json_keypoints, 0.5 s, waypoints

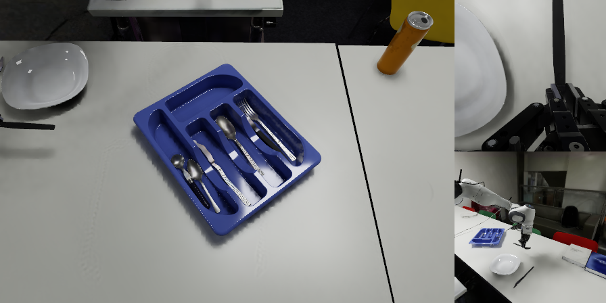R 609 -367 103, 1 16 -99, 100 -3 0, 12. Camera 937 108 610, -45 1 -89, 1 100 1
{"arm": {"points": [608.7, -386.9, 221.7, 593.3, -366.8, 103.3, 625.6, -367.9, 103.3]}}

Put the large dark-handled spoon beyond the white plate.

{"arm": {"points": [616.0, -392.0, 161.2, 605.8, -370.8, 43.1, 625.8, -370.8, 43.0]}}
